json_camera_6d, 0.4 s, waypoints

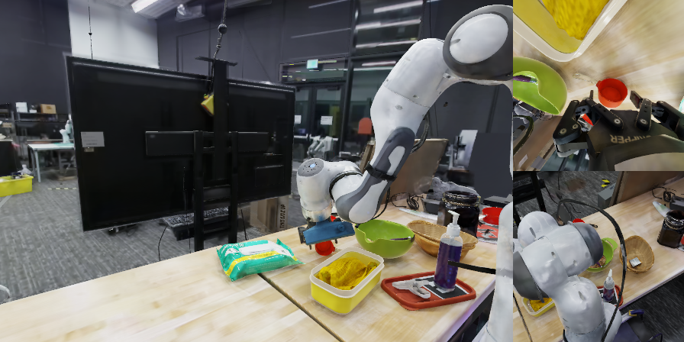R 228 251 878, 26 76 59, -96 25 10, 82. Camera 429, 3 -98 -18
{"arm": {"position": [0.228, 0.251, 0.878], "rotation": [0.071, 0.599, -0.798, -0.964, 0.248, 0.100], "gripper": 0.082}}

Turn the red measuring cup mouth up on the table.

{"arm": {"position": [0.229, 0.253, 0.879], "rotation": [0.072, 0.598, -0.799, -0.964, 0.249, 0.099], "gripper": 0.042}}
